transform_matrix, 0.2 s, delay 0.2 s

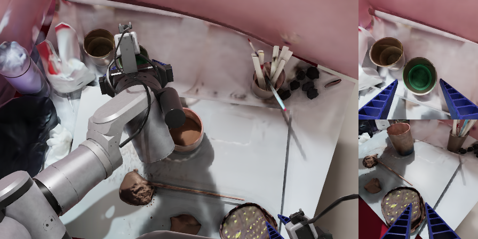R 236 -170 76, 58 53 -62, 64 -77 -7, 26. L 515 154 51, 63 23 -74, 34 -94 0, 80. Camera 127 0 1230, 24 4 -97, 15 -99 0
right matrix: 0.514 0.636 0.576 0.236 0.354 -0.768 0.533 -0.170 0.782 -0.070 -0.620 0.076; gripper: 0.026
left matrix: 0.697 0.338 0.632 0.515 0.251 -0.941 0.227 0.154 0.672 0.001 -0.741 0.051; gripper: 0.080

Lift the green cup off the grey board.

right matrix: 0.515 0.636 0.576 0.236 0.354 -0.769 0.533 -0.170 0.781 -0.071 -0.620 0.076
left matrix: 0.695 0.337 0.635 0.523 0.250 -0.941 0.226 0.156 0.674 0.002 -0.739 0.041; gripper: 0.079
